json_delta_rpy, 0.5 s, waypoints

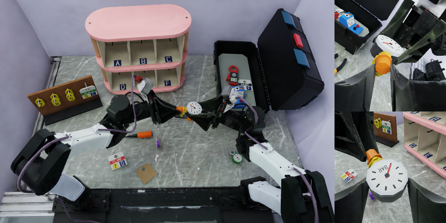R 263 -107 237, 44 89 9, 89 -43 -11, 54. L 260 -40 246, 31 -95 8, -84 -24 49, 19. Camera -185 13 961, 52 -3 -85, -2 -100 2

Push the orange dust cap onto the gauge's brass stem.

{"right": {"position": {"x": -6.6, "y": 5.8, "z": 0.9}, "rotation": {"roll": 0.0, "pitch": 0.0, "yaw": 2.2}, "grip": 0.15}, "left": {"position": {"x": -2.1, "y": -0.1, "z": 0.0}, "grip": 0.39}}
